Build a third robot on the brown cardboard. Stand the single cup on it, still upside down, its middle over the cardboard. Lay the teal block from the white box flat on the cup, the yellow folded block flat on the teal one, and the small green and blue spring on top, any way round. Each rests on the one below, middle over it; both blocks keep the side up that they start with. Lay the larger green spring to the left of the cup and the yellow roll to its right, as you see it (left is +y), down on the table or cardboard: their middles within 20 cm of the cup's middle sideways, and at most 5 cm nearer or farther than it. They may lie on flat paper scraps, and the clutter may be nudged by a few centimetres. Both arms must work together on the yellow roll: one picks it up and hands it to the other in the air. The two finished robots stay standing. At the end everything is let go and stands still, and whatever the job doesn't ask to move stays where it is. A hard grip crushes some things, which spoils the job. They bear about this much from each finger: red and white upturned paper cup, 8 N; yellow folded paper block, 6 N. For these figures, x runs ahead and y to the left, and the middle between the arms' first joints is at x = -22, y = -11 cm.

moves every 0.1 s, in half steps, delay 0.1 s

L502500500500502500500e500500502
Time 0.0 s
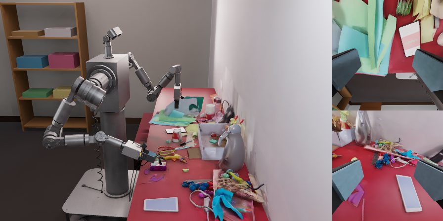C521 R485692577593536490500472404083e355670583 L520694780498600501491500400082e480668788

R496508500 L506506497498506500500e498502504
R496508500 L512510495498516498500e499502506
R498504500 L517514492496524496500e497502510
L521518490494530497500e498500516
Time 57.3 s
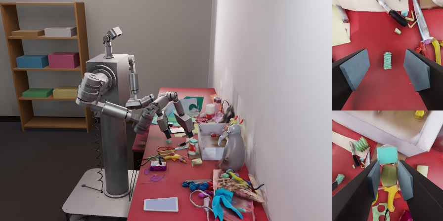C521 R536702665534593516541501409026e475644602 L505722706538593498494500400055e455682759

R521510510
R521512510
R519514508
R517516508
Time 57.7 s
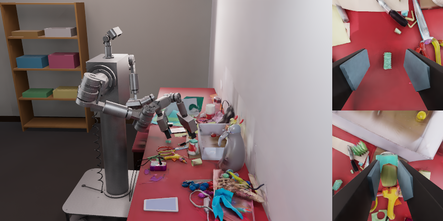C521 R541705667534593516541501409026e475642608 L505722706538593498494500400055e455682759

R515516507
R511518505
R506518503
R502516502
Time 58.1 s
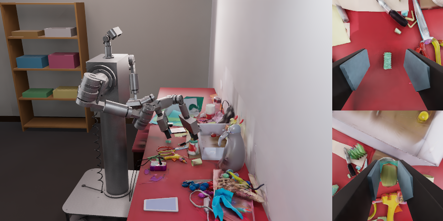C521 R544708668534593516541501409026e474641612 L505722706538593498494500400055e455682759

R500508502498502500512
R500502500498502500512
R500500502500500500505
hold
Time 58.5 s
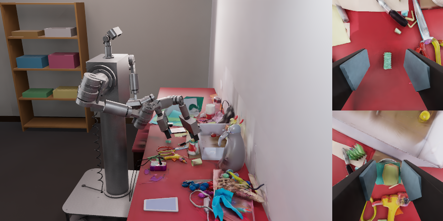C521 R545709669535593515541500409038e474641614 L505722706538593498494500400055e455682759

hold
hold
R496476496
R491452491
R483434472
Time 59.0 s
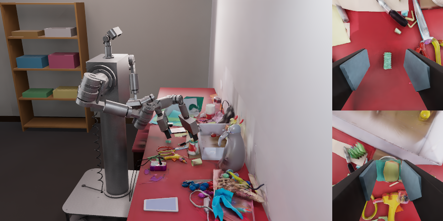C521 R543707668534593515541500409038e475641611 L505722706538593498494500400055e455682759

R475428454
R472428439
R469428433
R469430431e495514436
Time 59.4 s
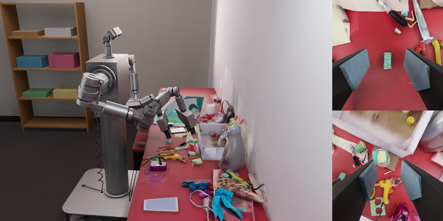C521 R536690656534593515541500409038e477640596 L505722706538593498494500400055e455682759

R467430429e492518446
R465434435
R467436435
R484462461
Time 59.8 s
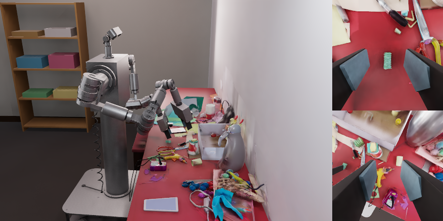C521 R530677643534593515541500409038e477641586 L505722706538593498494500400055e455682759

R499490490e496512502
Re495516511
hold
hold
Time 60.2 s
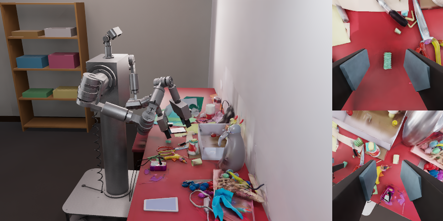C521 R529674640535592515540500409038e477641584 L505722706538593498494500400055e455682759

hold
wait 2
L498510498500500496479
L496520498499500490479
L496524500499500490490
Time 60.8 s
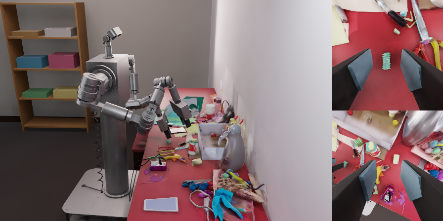C521 R529674640535592516541500409038e477641584 L505723705541591498494500400037e452683759

L496524502499500490500e450516501
L498524502499500492500e445516494
L492528499500498496500
L498524500
